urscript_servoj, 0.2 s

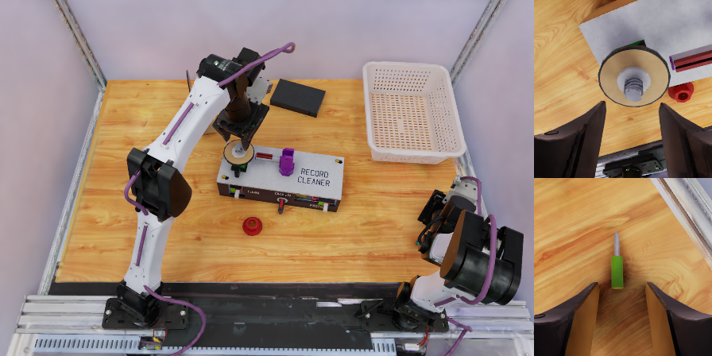R joints -27 85 9 45 1 1, 275 -450 19, 76 -41 -50, -48 -88 0, 45. L joints -29 128 137 -85 0 0, 389 95 190, 21 -11 -97, -48 -88 0, 51. Camera -171 17 974, 50 1 -87, 1 -100 0
servoj([-0.4695, 1.4765, 0.1648, 0.7921, 0.0196, 0.0202]) # right
rq_move(121) # right
servoj([-0.4991, 2.2364, 2.3940, -1.4811, -0.0011, 0.0081]) # left
rq_move(102) # left

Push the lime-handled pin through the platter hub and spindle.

servoj([-0.4624, 1.4766, 0.1900, 0.7727, 0.0240, 0.0207]) # right
rq_move(119) # right
rq_move(99) # left
